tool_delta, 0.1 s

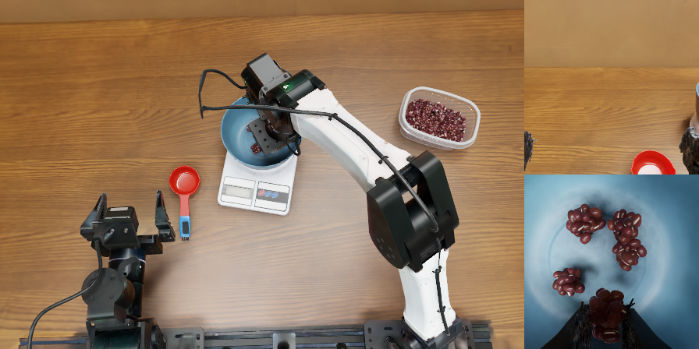R 14 820 368, -12 98 17, 86 1 52, 16. L -232 727 212, -6 11 99, 100 1 6, 94. Camera 913, -1 94 33, 100 1 0

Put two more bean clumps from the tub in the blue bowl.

R494503510498498499514 L500500500500500500500
